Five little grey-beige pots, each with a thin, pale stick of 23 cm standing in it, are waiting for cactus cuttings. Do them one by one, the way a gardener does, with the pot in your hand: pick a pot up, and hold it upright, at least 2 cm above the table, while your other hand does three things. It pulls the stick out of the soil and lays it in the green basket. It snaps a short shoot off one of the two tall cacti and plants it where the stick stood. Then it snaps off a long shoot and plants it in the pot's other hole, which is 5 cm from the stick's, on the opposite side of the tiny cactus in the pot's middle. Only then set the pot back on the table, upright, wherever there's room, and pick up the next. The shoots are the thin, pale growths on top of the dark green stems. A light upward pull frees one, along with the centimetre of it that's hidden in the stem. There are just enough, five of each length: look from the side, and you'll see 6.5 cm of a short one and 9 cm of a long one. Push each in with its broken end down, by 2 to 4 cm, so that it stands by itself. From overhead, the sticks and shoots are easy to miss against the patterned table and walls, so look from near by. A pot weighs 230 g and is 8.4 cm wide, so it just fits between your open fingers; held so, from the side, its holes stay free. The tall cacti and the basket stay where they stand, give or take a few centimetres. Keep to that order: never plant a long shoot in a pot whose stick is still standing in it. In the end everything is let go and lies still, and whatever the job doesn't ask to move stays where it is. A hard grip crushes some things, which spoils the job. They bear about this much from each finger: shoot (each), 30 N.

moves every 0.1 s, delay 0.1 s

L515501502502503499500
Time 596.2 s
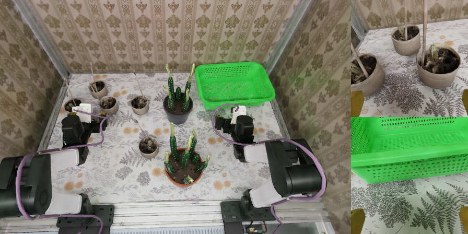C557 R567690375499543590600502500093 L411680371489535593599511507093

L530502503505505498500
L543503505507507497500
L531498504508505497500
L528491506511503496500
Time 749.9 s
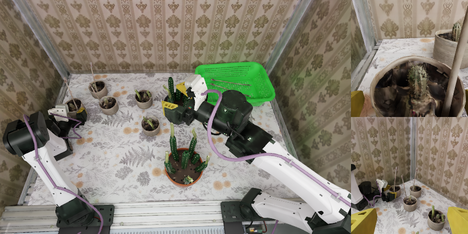C557 R498610342418504557557499582069 L378697389500512599600500500092

L505503507
L502505506500500500500
L502504504
L502503503
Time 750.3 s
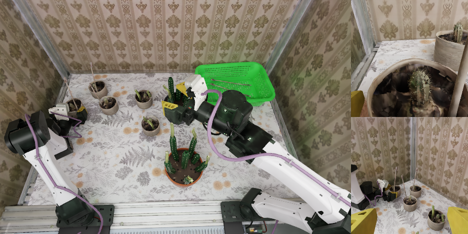C557 R498610342418504557557499582069 L378697390501510599600501499092

L502503502
L502503502
L502503502
L502503502
L502503502
L502503501
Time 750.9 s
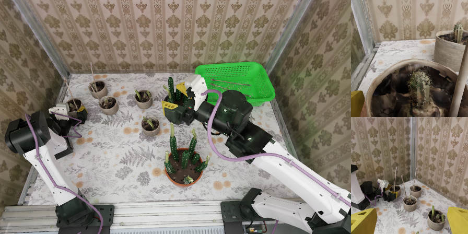C557 R498610342418504557557499582069 L378697391502510599600501498092

L502502501
hold
hold
hold
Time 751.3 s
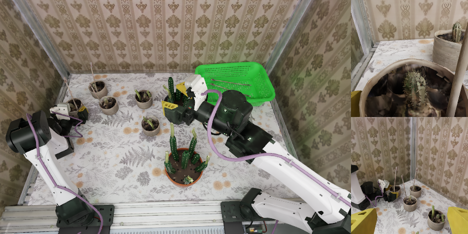C557 R498610342418504557557499582069 L379698391502510599600501498092

hold
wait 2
L501501502
L502501504
L502501504500500499491
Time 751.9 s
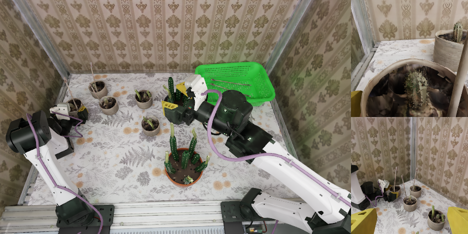C557 R498610342418504557557499582069 L379698391501510599600501499092

L501501502500500499491
L500502500499500499482
L499501500499500499482
L500501500499501499484
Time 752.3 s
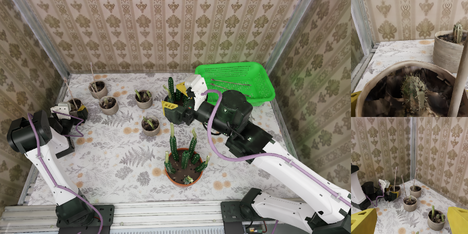C557 R498610342418504557557499582069 L379698392501510599600501499083

L500501500499501499491
L500501500499500499491
R496500492501495500500 L499487500500500499491
R493500484501489500500 L499474501
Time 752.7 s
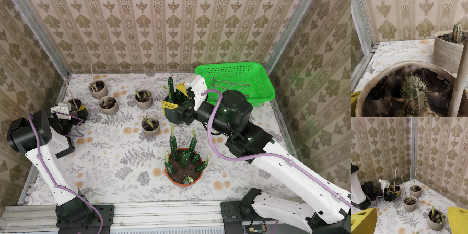C557 R498610342418504557557499582069 L379698392501510599600501499082

R494500484501489500500 L502461498
R496500487501491500500 L504449496
R498500490501494500500 L514445486504503501490
R499500493501497500500 L523445479506504503490
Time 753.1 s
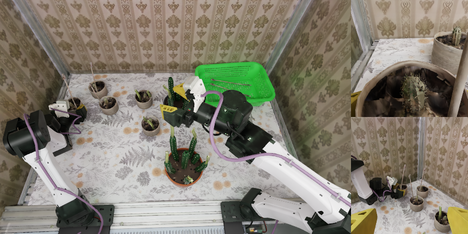C557 R496610339414504551551500586069 L380694391501516599600498499082

R500500495 L526455477506505503490
R501500496 L531459476506507502490
R501500496 L533458475507508502490
R501500496 L532458475507508503490
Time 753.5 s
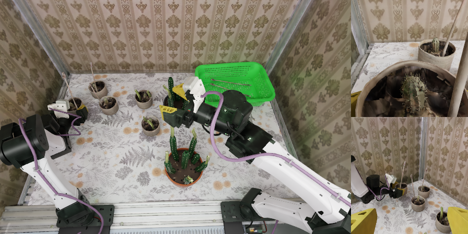C557 R496610339413504550550499587069 L387687384504518598600497497082

R501501497 L534454475509509504490
R501502499 L536453476509510504490
R500502500 L535456476509509503490
L538458476508511503490
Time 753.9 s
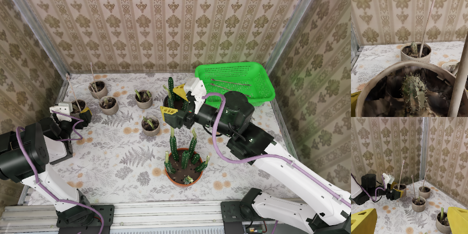C557 R497610338413504549549499587069 L396680377510517598600497491082

L540462476508512503490
L538466478507512502490
L542469480507514502490
L545471482506515502490
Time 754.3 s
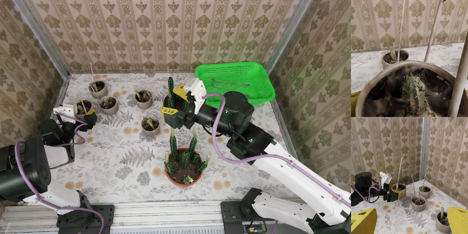C557 R497610338413504549549499587069 L405674372517515597599497483082

L543473483506515502490
L545472483506517502490
L545472484507518502490
L543474484506518502490
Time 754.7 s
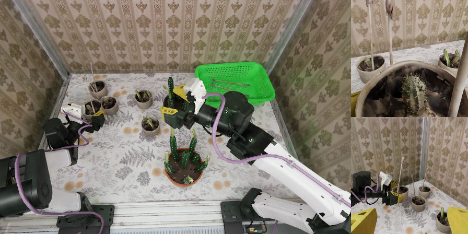C557 R497610338413504549549499587069 L419669369531515594595496469082

L545472483507520502490
L545468483507521502490
L542466484508521502490
L543461484510522502490
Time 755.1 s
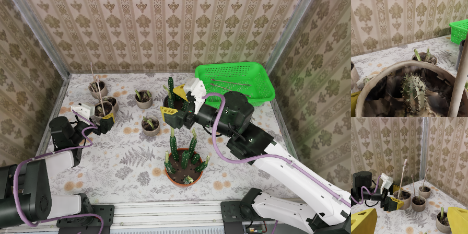C557 R497610338413504549549499587069 L432668365547517586588494453082

L543458484511522501490
L542459484511521501490
L543458482511522501490
L543458481510523500490
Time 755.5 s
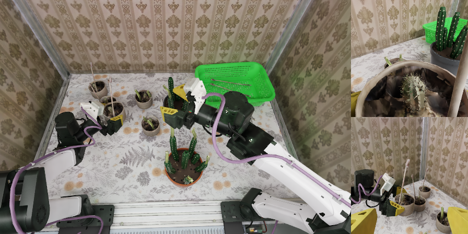C557 R497610338413504549549499587069 L444663362563517576578494437082

L540459481510522500490
L541459479510522500490
L539461478510522500490
L537461478510521499490
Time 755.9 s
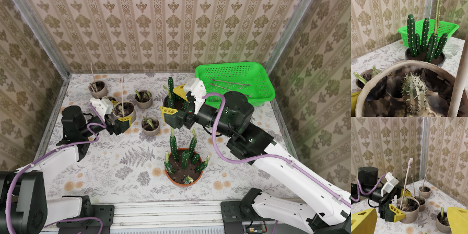C557 R497610338413504549549499587069 L455659360575516564566493425082

L526465482511516499490
L522468484510514499490
L520470485509512499490
L520469486509512498490
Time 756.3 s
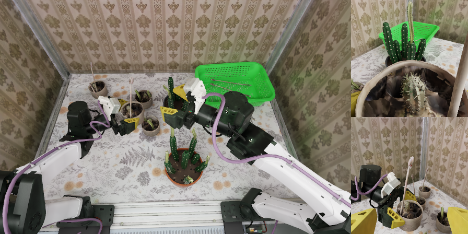C557 R497610338413504549549499587069 L465655356584516551553493415082

L518470487510512498490
L514473488509510498490
L513475489509509498490
L512476490508509499490
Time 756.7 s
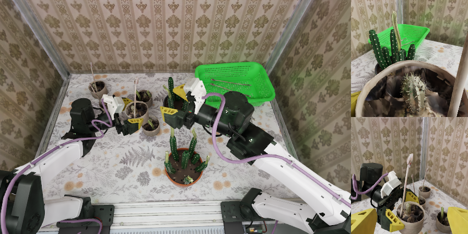C557 R497610338413504549549499587069 L469652354588515546547494412082

L512476490508509499490
L512476491508509498490
L510479491508508498490
L508482492507507498490
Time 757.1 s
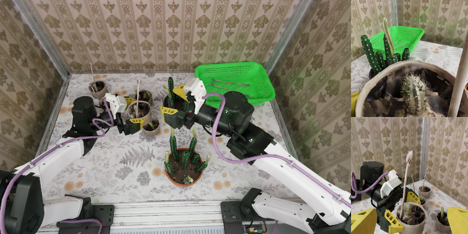C557 R497610338413504549549499587069 L472650353590514541542495410082

L505482494507506498490
L504481495507505498490
L504481495508505498490
L504481495508504498490
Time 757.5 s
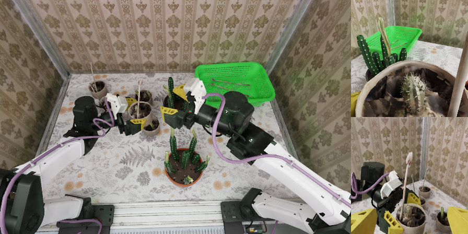C557 R497610338413504549549499587069 L473650353591514540541495409082

L503483495507504499490
L502486496506503499490
L501489497505502499490
L500492498504500499490
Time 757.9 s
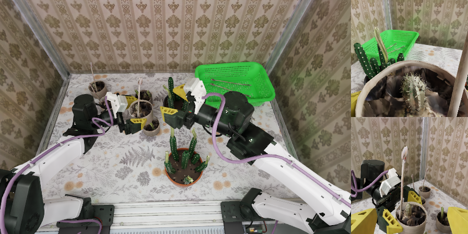C557 R497610338413504549549499587069 L474647352592512537537497407082

L499494498503500499490
L499494499503499500490
L499496499
hold
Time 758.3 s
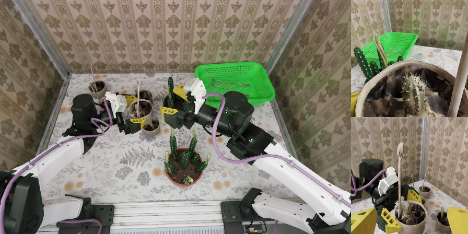C557 R497610338413504549549499587069 L474646351592511537537500407082

L500502501
L500503501
L500503501
L499503502
L499503502
L499503502
L499503502
L499503501
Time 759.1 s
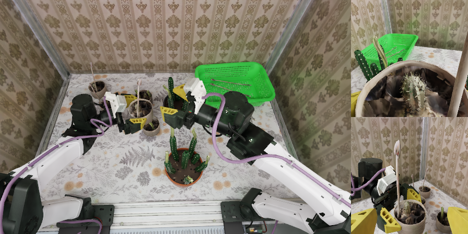C557 R497610338413504549549499587069 L474645351592510537537501407082

L500503501
L500503500
L500502500
L500502500
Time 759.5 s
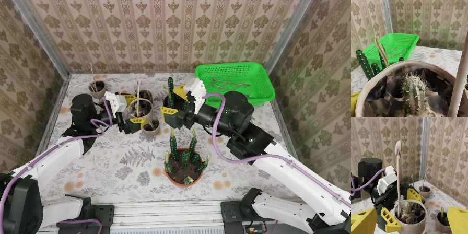C557 R497610338413504549549499587069 L474645352592511538538501407082

L500502500
R489498511502500501495 L500502500
R478496521504501503495 L500502500
R472495528505501503490 L500502500
R468493530506501503490 L500502500
R467484529508501504490 L500502500
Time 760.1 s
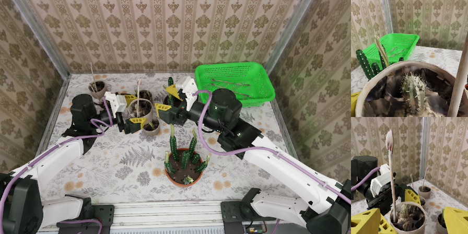C557 R491614344413505549549499587059 L474645352592511538538501407082

R470480526508501505490 L500502499
R469485527507502504490 L500502500
R468492529505502503490 L500502499
R468494528503502502490 L500502500
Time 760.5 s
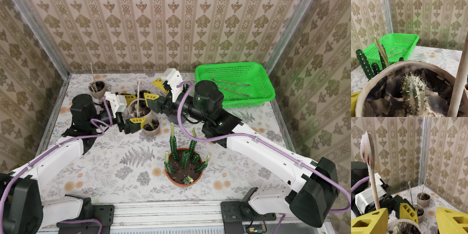C557 R481614351412501548548497587044 L474645352592511538538501407082

R470494525503502502490
R472491521503502502493 L500502499
R476489515503501502500 L500502499
R478490511 L500502499
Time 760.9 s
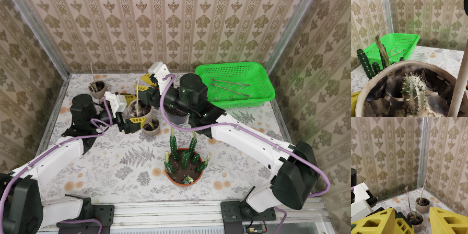C557 R472615358413500549549496587033 L474645352592511538538501408082

R486493507502500501495 L500502499
R491494506502501501495 L500502499
R494495505501501501490 L501502499
R494496504501501501490 L500502499
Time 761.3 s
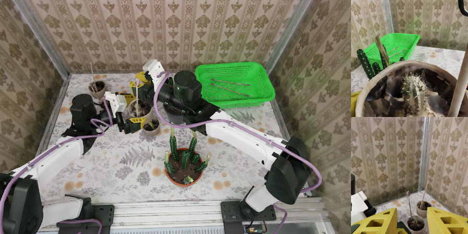C557 R469614359412500548548496588028 L474645352592511538538501408082

R494496504501501501490 L500502499
R494496504501501501490
R495497504501501501491
R497498503501501500494
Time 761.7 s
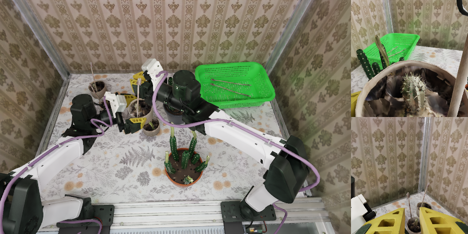C557 R468613360412499548548496588011 L474645352592511538538501407082

R499499502500501500495
R500499501500500500495
hold
hold
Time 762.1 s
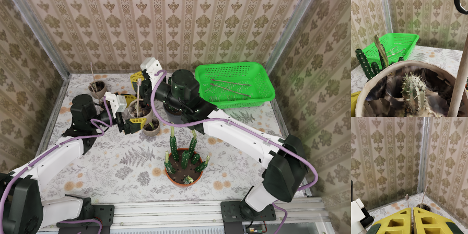C557 R468612360413498549549496587000 L474645351592511537538501407082

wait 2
R499487500500500499505
R498473500
R498463499
R498467498498500498500
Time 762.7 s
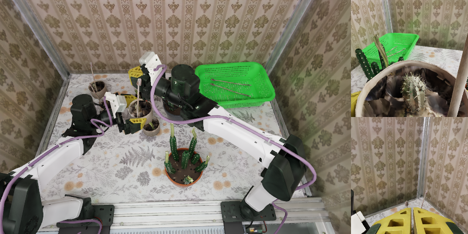C557 R467604361413494549549494587000 L474645351592511537538501407082

R505484504494502492500
R512499511491504487500
R523521519488507483500
R532537524487509480500
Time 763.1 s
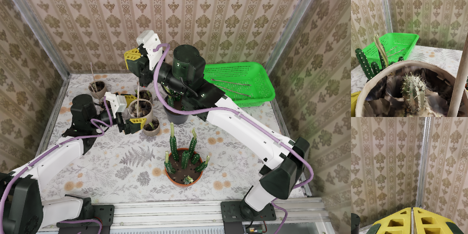C557 R467590360413492548549493587000 L474646351592511537538501407082

R538548527486510479500
R530540518489507483500
R530532514492506485500
R533528514494506485500
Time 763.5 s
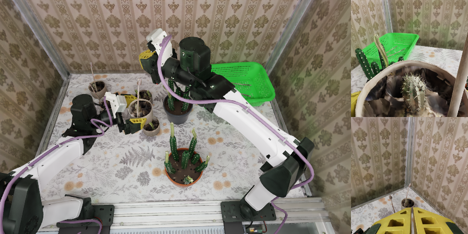C557 R477599369418511556556492583000 L474646351592511537538501407082

R539528518495507484500
R532522512496505487500
R529524511497504486500
R529527512497503485500
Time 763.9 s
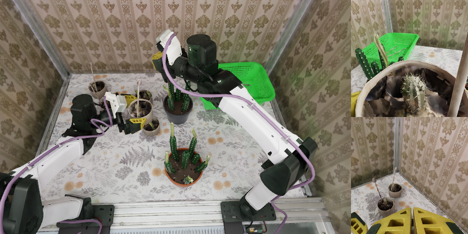C557 R485605375424521561560487579000 L474646351592511537538501407082

R535531518497504483500
R529527515497504486500
R525531514497502486500
R525536515497502484500
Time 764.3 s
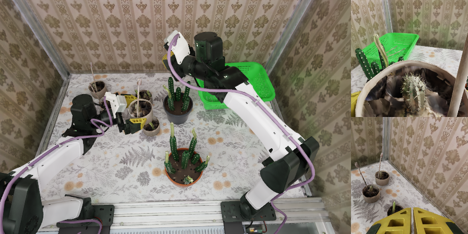C557 R493611381430530565561478576000 L474646351592511537538501407082

R530540520497503482500
R526535516496502485500
R526535516496502486500
R528534516496502486500
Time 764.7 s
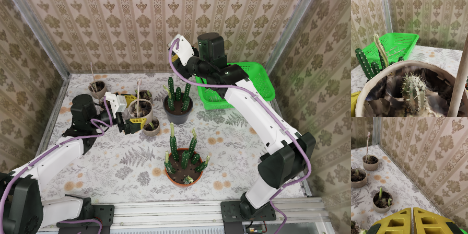C557 R500619387436539567559470574000 L474646351592511537538501407082

R532535520497502485500
R527531515496502487500
R526532514495501488500
R527532514495501488500
